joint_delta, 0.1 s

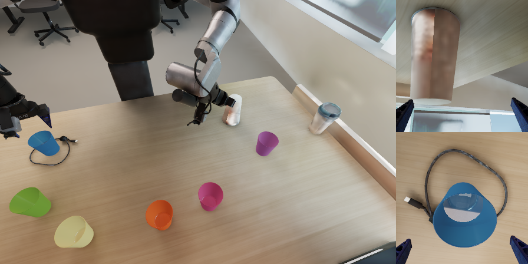R joints -24 -78 23 -113 -76 88 -67, 284 -368 128, 0 -1 -100, 21 -98 1, 98. L joints -84 48 -92 -76 89 107 94, 311 327 147, -41 53 -74, -79 -61 0, 99. Camera 852 62 645, -61 20 -77, 28 96 2

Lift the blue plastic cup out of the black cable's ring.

R516519517526525473479495 L499490453572503457562499
